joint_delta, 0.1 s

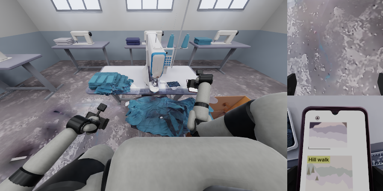R joints -10 -1 23 -109 -25 71 -30, 624 -367 76, 70 -13 -70, -19 -98 -1, 77. L joints 60 70 59 -149 61 60 12, 341 367 0, 54 19 -82, -23 -91 -36, 89. Torso joints 539. Base. Camera 67 60 520, 70 0 -71, 0 -100 0

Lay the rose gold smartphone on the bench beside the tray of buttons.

R458489515607500452517487 B500500500
